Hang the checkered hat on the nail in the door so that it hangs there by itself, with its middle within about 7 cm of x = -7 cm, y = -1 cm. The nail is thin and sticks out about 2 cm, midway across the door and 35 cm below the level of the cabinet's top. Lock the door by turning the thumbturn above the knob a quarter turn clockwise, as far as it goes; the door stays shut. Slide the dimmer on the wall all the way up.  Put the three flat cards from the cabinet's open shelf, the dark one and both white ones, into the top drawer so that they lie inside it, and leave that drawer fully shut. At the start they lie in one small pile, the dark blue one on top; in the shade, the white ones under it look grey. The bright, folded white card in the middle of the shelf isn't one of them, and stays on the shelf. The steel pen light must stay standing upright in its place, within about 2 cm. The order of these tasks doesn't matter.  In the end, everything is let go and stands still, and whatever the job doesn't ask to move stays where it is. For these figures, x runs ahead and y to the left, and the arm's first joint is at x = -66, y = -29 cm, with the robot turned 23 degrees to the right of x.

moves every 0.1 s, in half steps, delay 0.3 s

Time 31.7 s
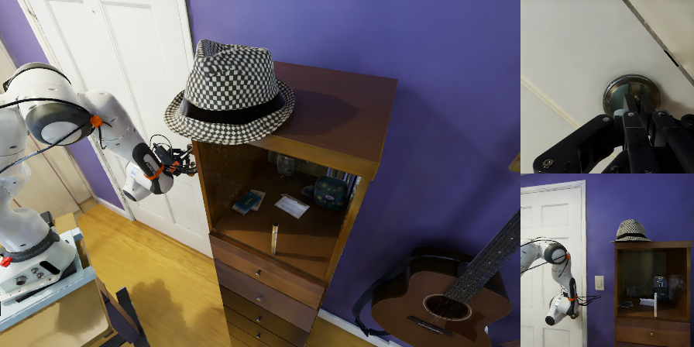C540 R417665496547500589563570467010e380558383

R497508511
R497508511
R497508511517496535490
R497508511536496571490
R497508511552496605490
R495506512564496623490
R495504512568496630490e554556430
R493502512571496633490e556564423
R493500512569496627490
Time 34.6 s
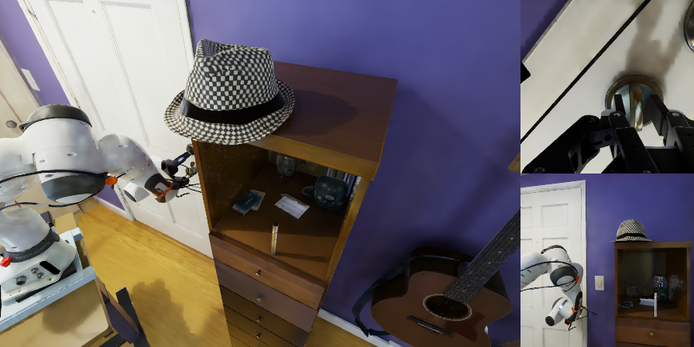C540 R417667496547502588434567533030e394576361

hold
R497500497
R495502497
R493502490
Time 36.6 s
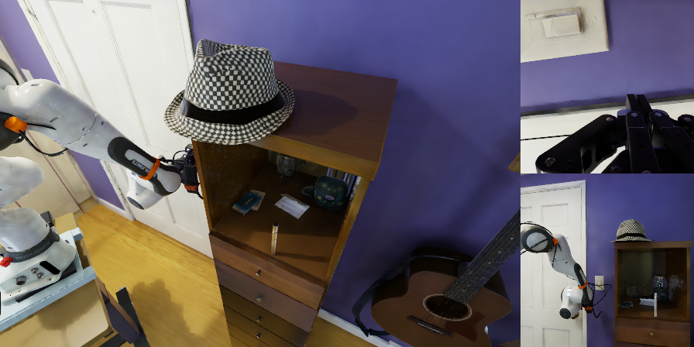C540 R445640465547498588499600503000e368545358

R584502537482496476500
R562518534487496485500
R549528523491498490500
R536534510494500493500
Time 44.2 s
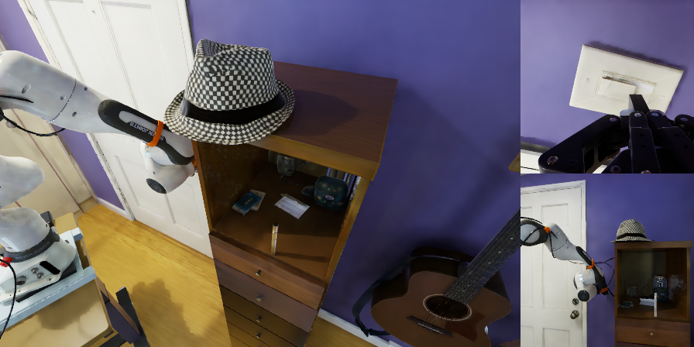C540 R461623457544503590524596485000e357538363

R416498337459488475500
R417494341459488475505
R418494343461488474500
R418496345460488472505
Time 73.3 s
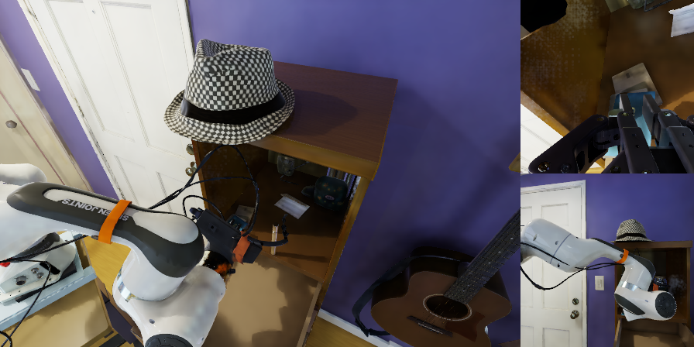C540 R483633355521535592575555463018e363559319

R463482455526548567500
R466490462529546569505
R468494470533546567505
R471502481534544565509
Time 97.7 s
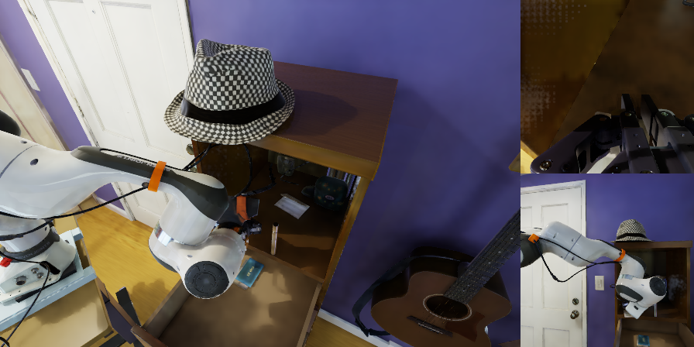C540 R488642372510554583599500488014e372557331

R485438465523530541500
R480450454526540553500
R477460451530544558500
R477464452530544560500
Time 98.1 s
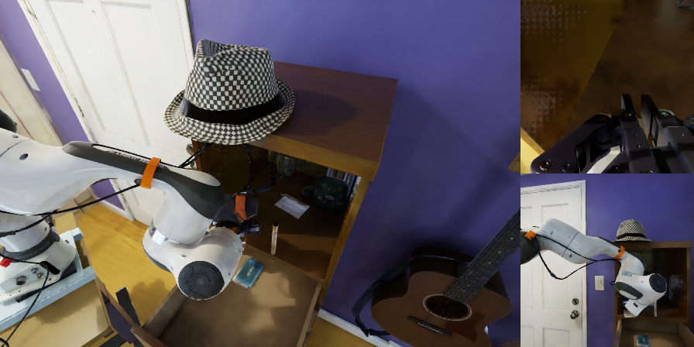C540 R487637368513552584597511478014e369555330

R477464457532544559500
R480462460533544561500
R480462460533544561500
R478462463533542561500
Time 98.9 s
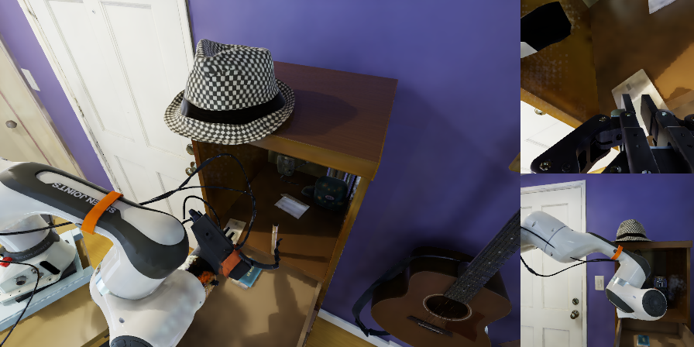C540 R479635351527540588560564452014e362551328

R486480481539538559506
R487486491542536556510
R490490495543534554505
R494492500539528547508
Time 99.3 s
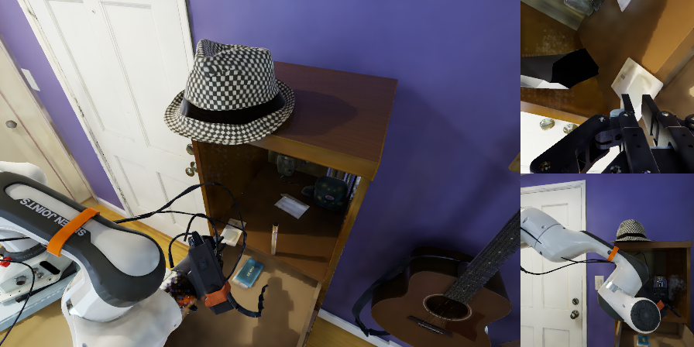C540 R475635345535536586527584454020e358549328

R498490501535524542500
R506482505528516529500
R511476507521510521500
R513472509514506512500
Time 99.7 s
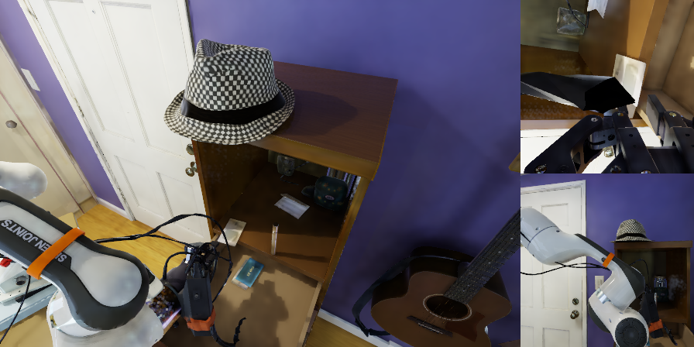C540 R472639342542529586496595469029e357548327

R516470510511502507500
R517468509507500504500
R517470509507500502500
R519470507507500502500
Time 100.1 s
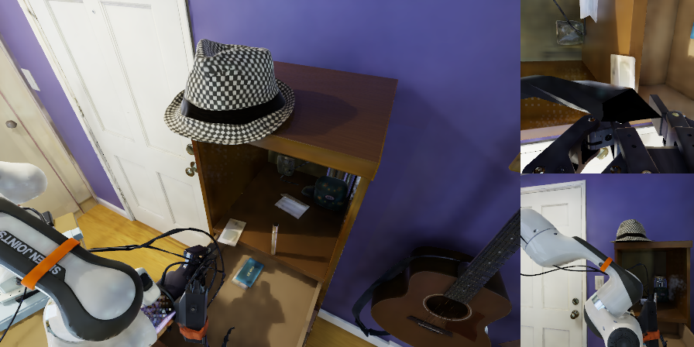C540 R471639342544528585489596474029e356548327

R519470509507500502500
R517474507506498500500
R515478508
R512484505
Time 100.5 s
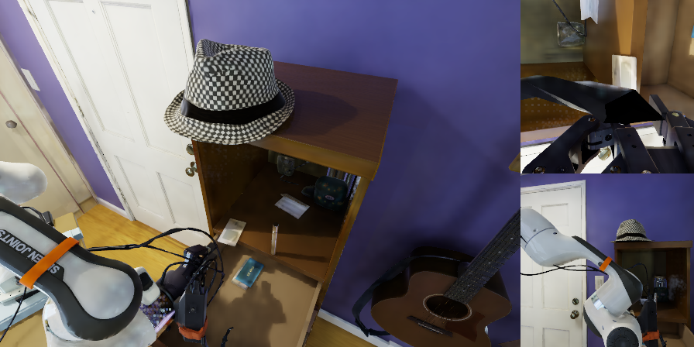C540 R472638342544527585488596475029e356547327

R508492500
R504500499
R503504497
R501506498
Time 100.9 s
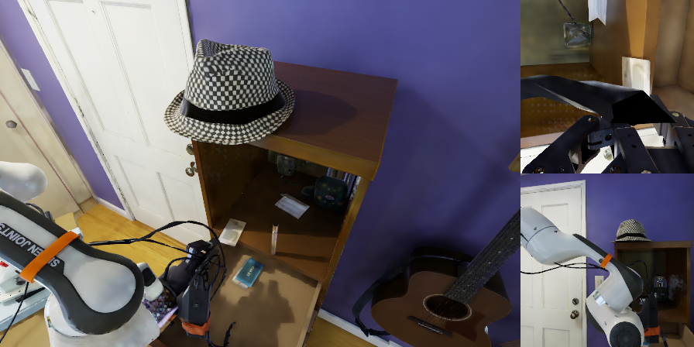C540 R473635344544526586488596476029e356547328

R501506498
R501504498
hold
hold
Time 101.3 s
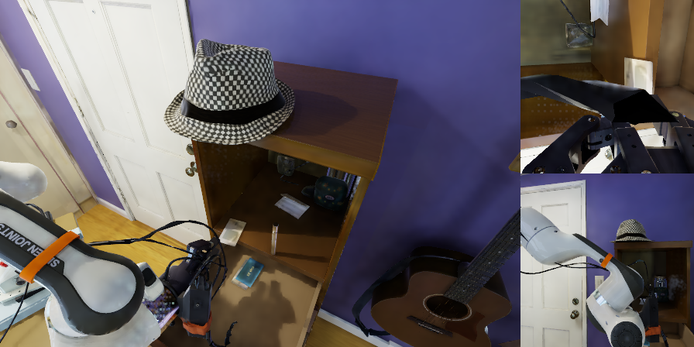C540 R473635343544526586488597477029e356548327

hold
hold
hold
hold
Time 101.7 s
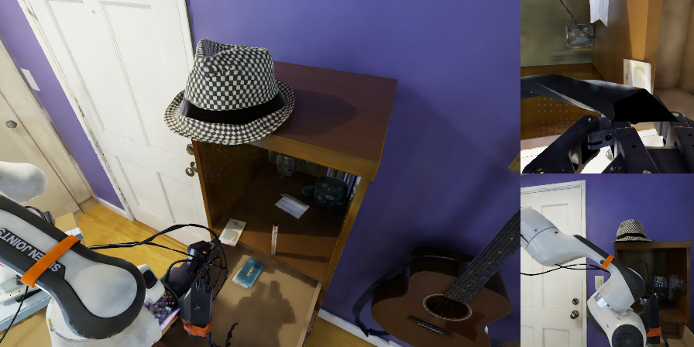C540 R474636344544525587489597478029e357549326

R502520514
R508538527
R514548540
R520554546
R525544549
R528532550
R531520547494504500500
R531514547494504500500
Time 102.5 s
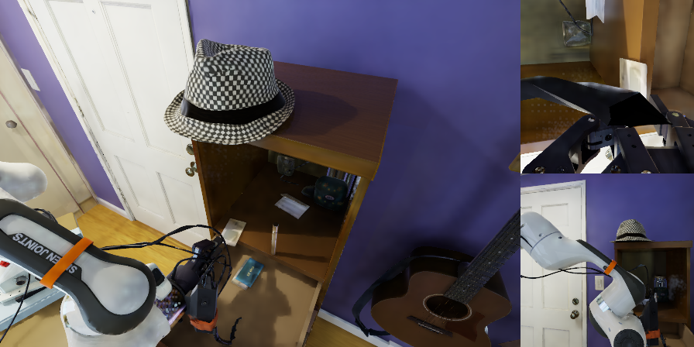C540 R475641349542524588488597479029e359550326

R522512533494504500500
R516512518496504499500
R510506505496506499484
R508500500496506499484
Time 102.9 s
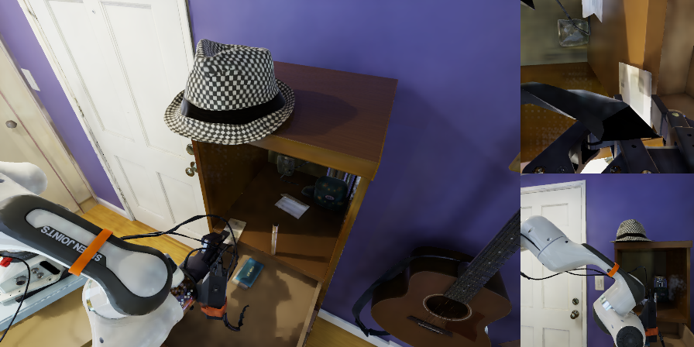C540 R479642356541525588489597478029e361551326

R508492498496506499473
R506484498496506499483
R506480500496506499487
R502476501496506501493
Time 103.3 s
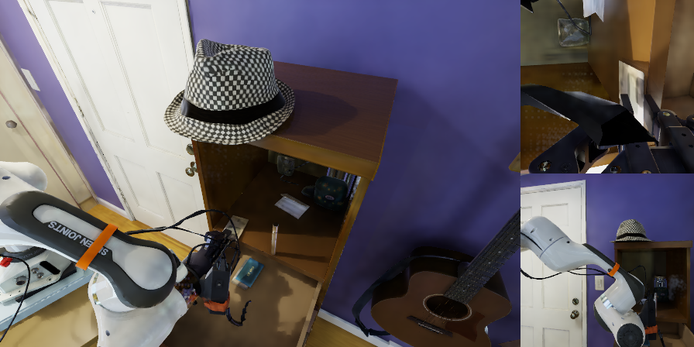C540 R479641356541524588489597478010e361551327

R500482500496504501500
R498490501497504503500
R494484495497504503500
R490476488499504504498
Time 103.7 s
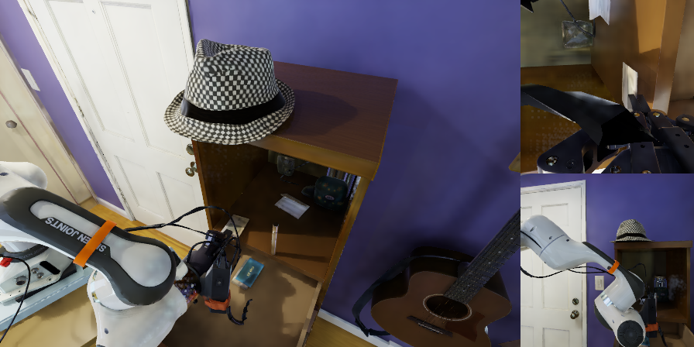C540 R480639356542524587490597478002e361550328

R487468483499504504498
R483462478
R485470484
R487480491
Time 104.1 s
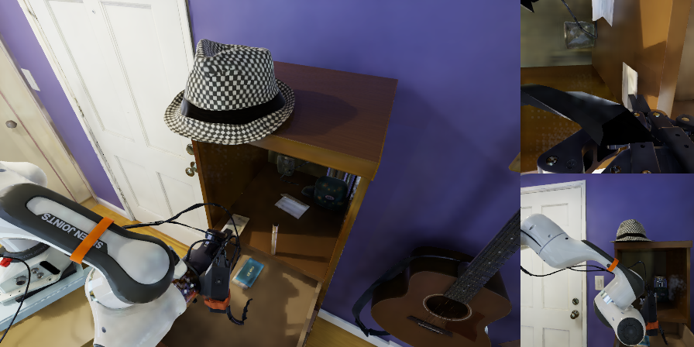C540 R480636355543524587490597478002e360549328

R489492499
R490498503
R490500503
R490502503
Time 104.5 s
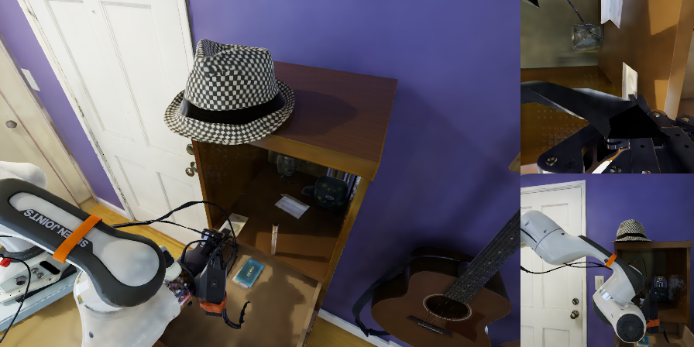C540 R479633353543524587490597478002e358548329

R492502502
R496502501
hold
hold
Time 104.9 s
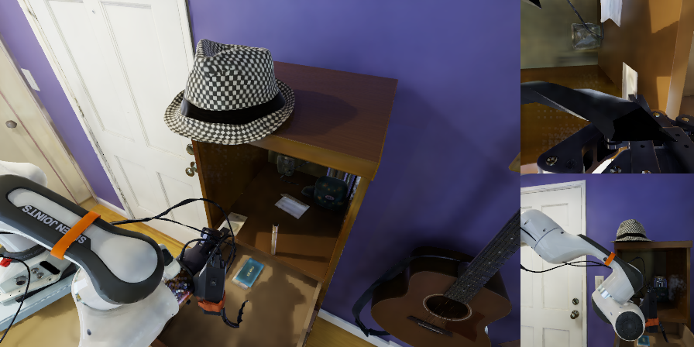C540 R478633353543525587488597477002e358547330

hold
R504502501
hold
R504500499
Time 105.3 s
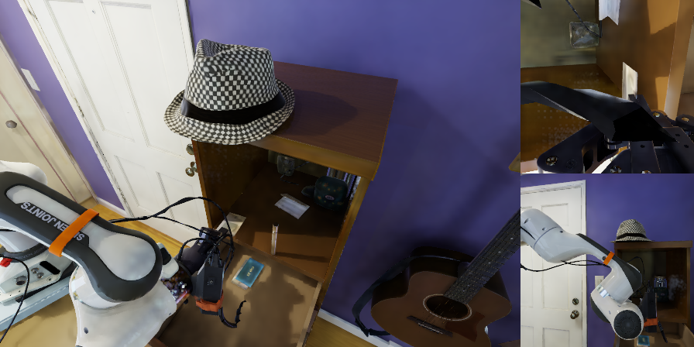C540 R478633353543526587488597477002e357547331

R504500499
R504500499
R504500499
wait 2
R503498470494502502498
R504496438489504503498
R507494412483504505498
R503494426483502505498
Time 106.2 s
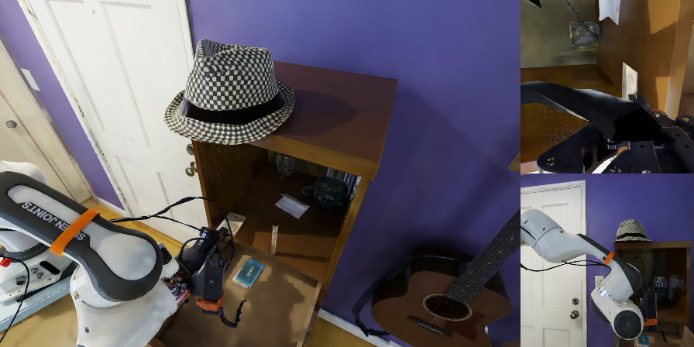C540 R478633352544526586488597477002e357547330

R509508426476500509498
R516522426469500515498
R517526437471500515498
R529548458468500518498
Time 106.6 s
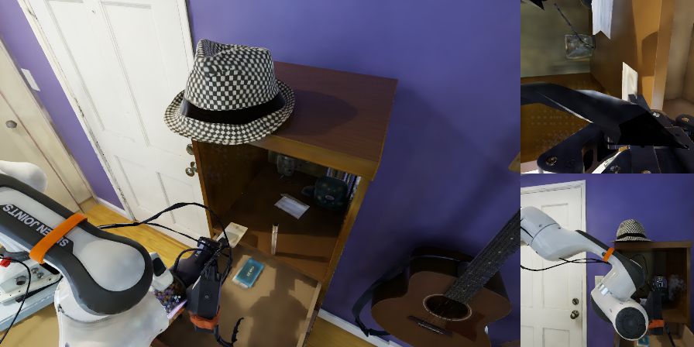C540 R479632342546532583486595471002e357547330

R539570478464502519498
R535566492472500517498
R541576498470500517498
R544584495468500518498
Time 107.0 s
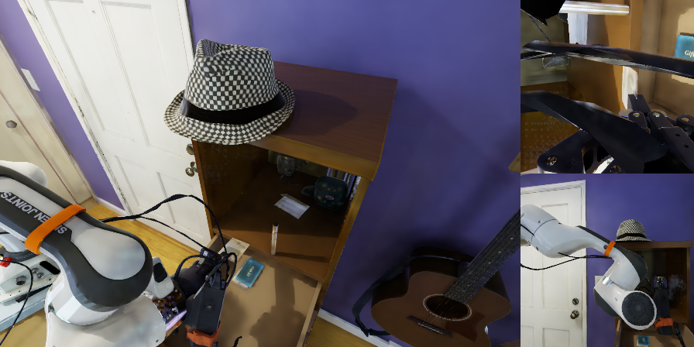C540 R481637334545548576478588458002e358547331

R537572491474500516498
R536568495479500513498
R534566496481500512498
R531564499486500508498
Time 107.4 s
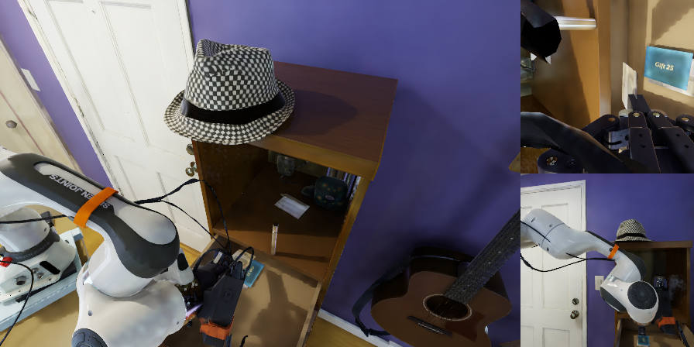C540 R486646335541562567470578446002e362548333

R527562507489498505498e541530504
R524558512495498504498e541530504
R525556513
R524540510
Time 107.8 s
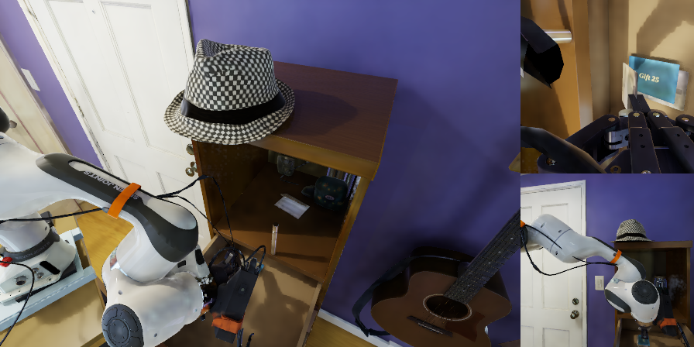C540 R490653337539568562467573441002e367551334

R520528503
R517518495499500498540
R515510493499500498540
R515510493499498498540
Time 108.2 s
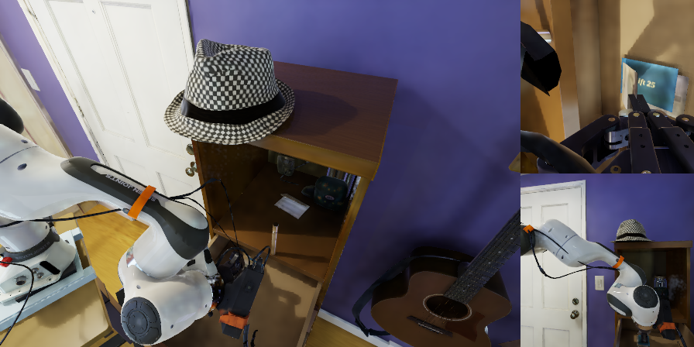C540 R491659340537570561465571439002e370553336

R513510496499498498535
R511510497499498498526
R508510498499498498517
R504508499499498498508
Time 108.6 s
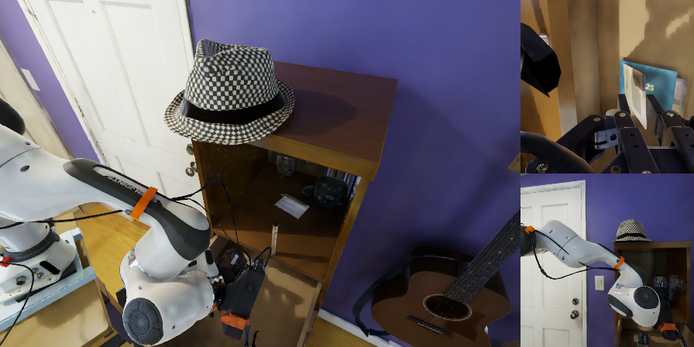C540 R492659339538570561466572439031e371554335

hold
hold
hold
hold
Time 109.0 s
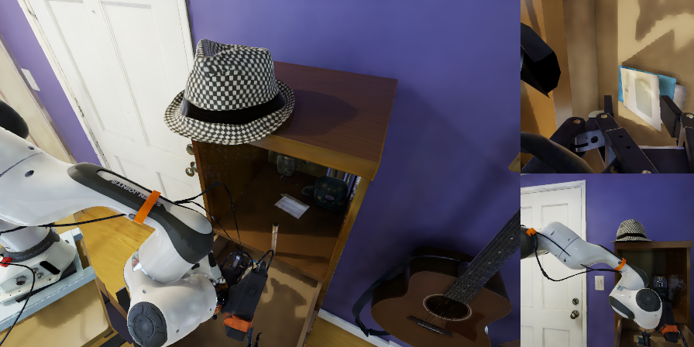C540 R493661339538569561466572439049e372555335

hold
hold
hold
R490502486
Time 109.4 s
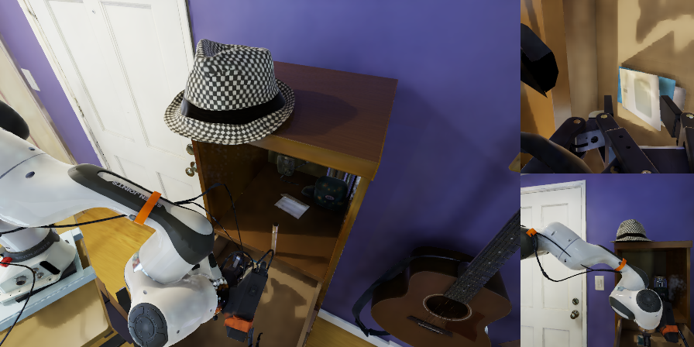C540 R493661338538569561467572439049e372555334

R481506470
R474510456
R467514445
R461494447499492496500
R457474452499486490500
R452438452494474481500
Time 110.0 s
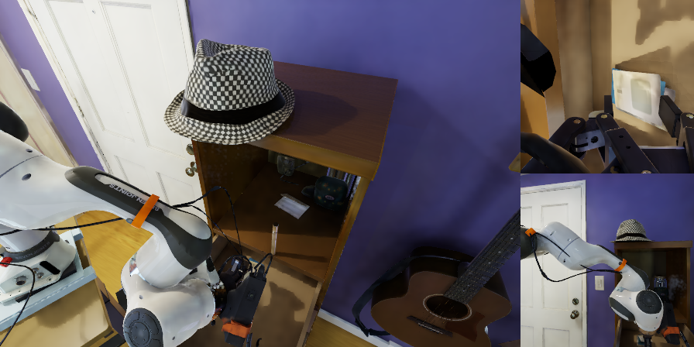C540 R491662332539570560467571438049e371555333

R447406449492468473500e452462502
R444384446489462470500
R440374445488460468500
R440374447488460466500
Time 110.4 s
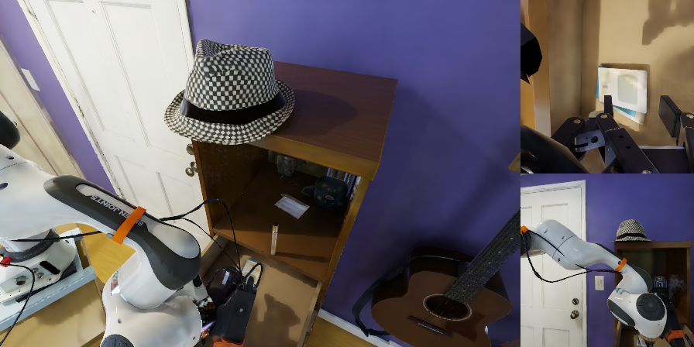C540 R487655324540568562482572433049e367553331

R438380446486460467500
R450420465491470478500
R463456482495482489500
R475486499499490498500
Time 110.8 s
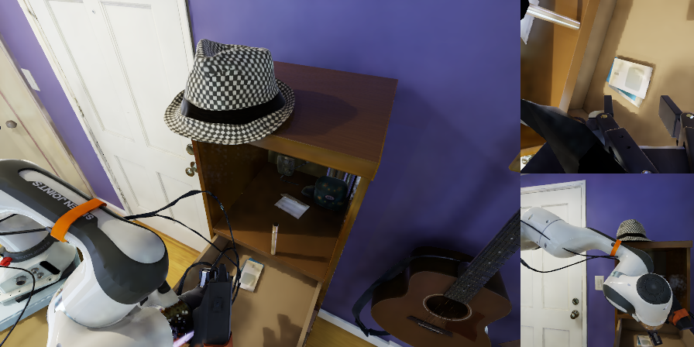C540 R481637315541565564508568427049e361548332

R481500508501492502500
R483504507501494504500
R483504507501494504500
R487502504
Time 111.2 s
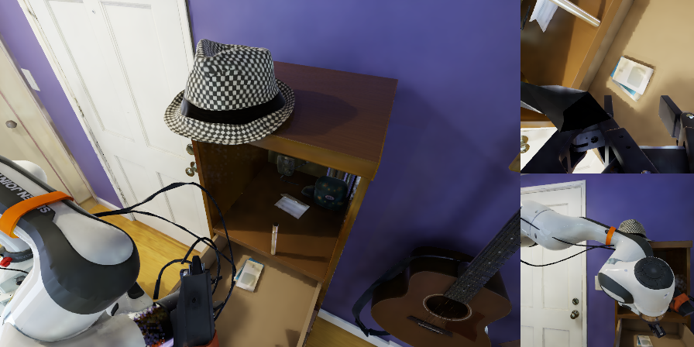C540 R479633313541564565514566426049e358546332

R490500501
R493500498
R497498497
hold
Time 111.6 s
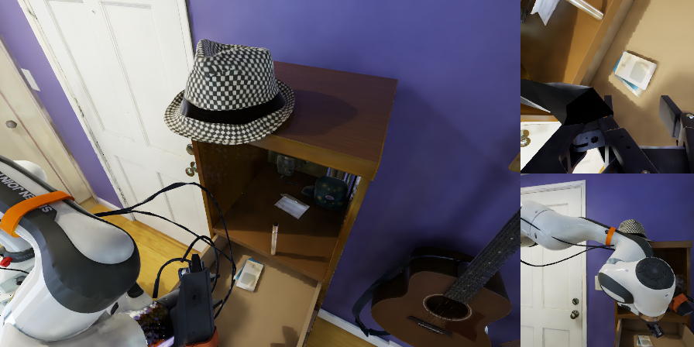C540 R478633314539565566515566426049e358546332

hold
hold
hold
hold
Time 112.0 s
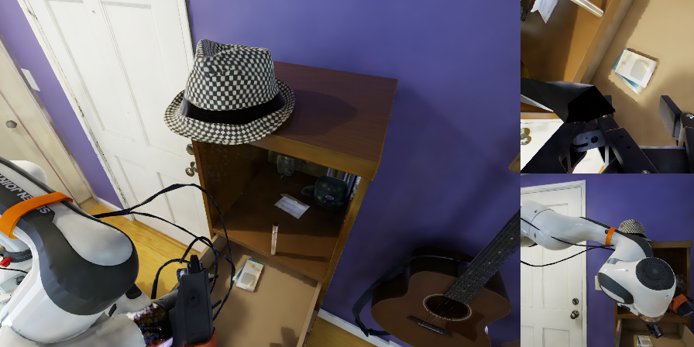C540 R477633314539564566515566426049e358546331

R499498496499498496500
R495498491496494495500
R486498475490482486493
R477498459485472477493
R470498440478460467488
R464498427474454462493
R464502421472448456487
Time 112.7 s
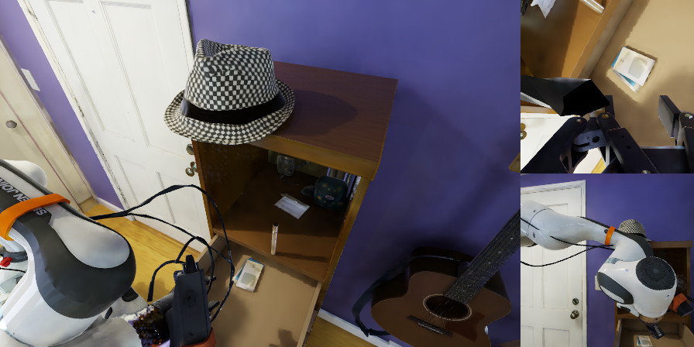C540 R474633311537566566526561425041e357547330

R465504419470446457493
R468504420470444455488
R470504419470442455493
R470504421470442455487
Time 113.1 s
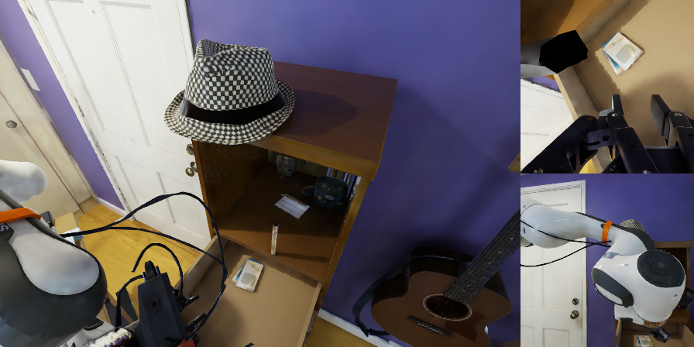C540 R468632301535568565552544426027e356547327

R470504421470444455493
R471506423472444456488
R472508427472444456494
R478520434472444456489
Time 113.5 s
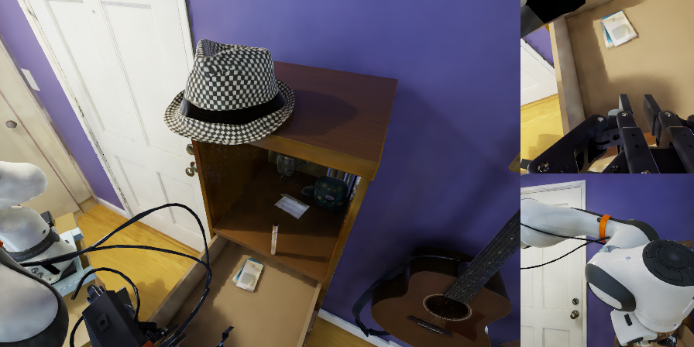C540 R461633289532571563578518440013e354549323

R482530441474446456494
R492558461476446455493
R501580475479448456500
R515604493481452458500
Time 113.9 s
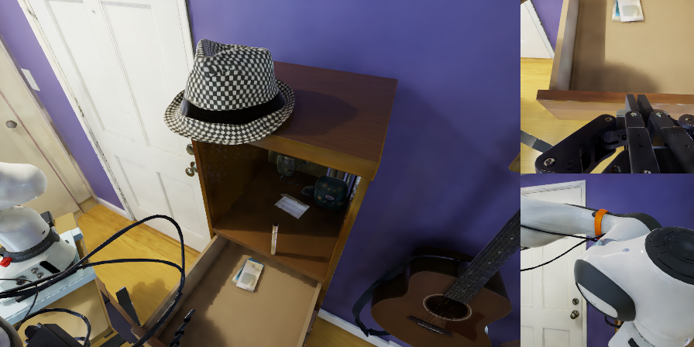C540 R455634278530574560593492463002e353552319

R523620506482456460500
R530602524486466469500
R532576538489476478500
R535540548492488486500
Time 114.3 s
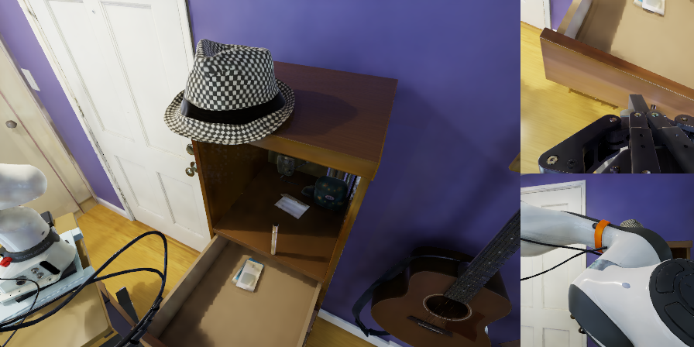C540 R453646275530573561595470490000e354556315

R537516554493494492500
R546506578498498492500
R556502602502500493500
R565502627506502492500
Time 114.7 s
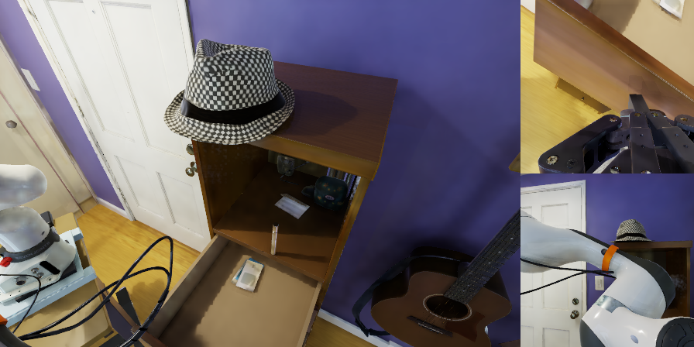C540 R458655282530572563592462500000e356558313

R573500645510504491500
R574500651512506492500
R574498651512506492500
R571498646513506494500
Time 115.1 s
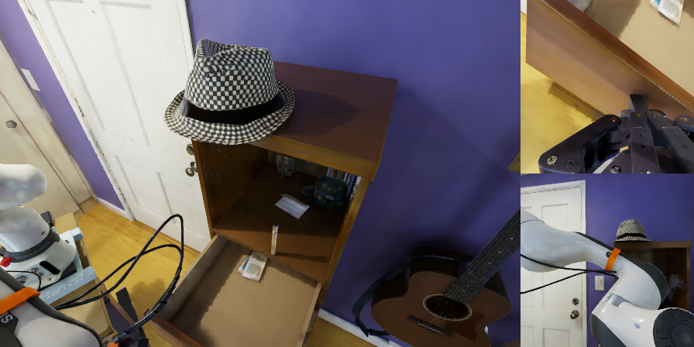C540 R466655297531569566591459501000e358557316

R570498642513508494500
R570498642513508494500
R570496642513508494500
R565496635511508497500
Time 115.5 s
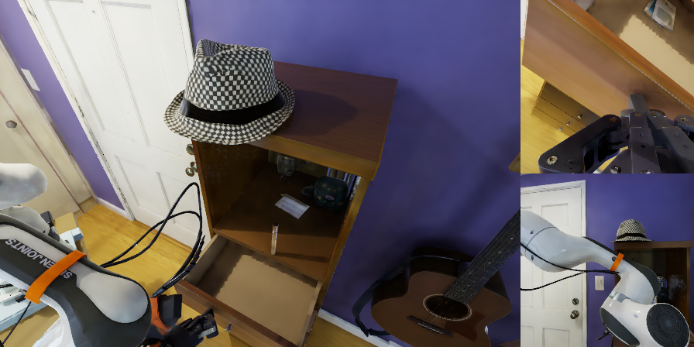C540 R475656314533564570589455499000e361556319

R563498625511508497500e522502516
R552500603508508500500e519504513
R544502585506508500500
R538504570507508502500
